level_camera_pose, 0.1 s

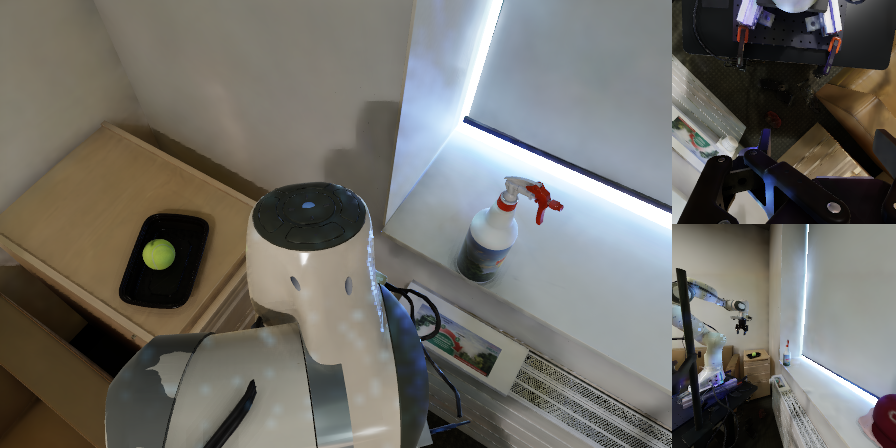R -26 605 118, -3 99 -15, -97 -6 -23, 89. Camera 1024, 0 85 52, 100 0 0
R493651279497599485403494477089

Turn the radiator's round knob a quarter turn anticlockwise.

R501666293479598493403479493089
